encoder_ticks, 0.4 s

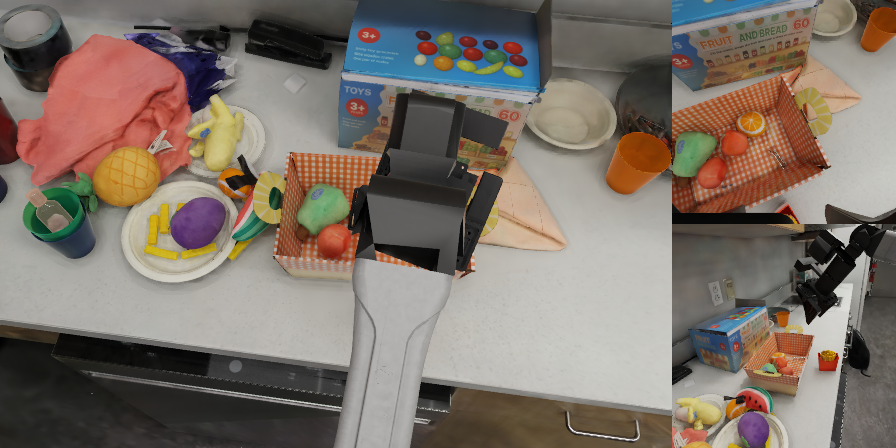R joints -4 122 142 -72 10 11, 480 -57 207, 60 -22 -77, -33 -95 1, 69. Camera 156 -1 769, 50 6 -86, 13 -99 0
1999,3431,3662,1229,2160,2172,69

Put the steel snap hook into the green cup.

1975,3516,3769,1188,2053,2041,69
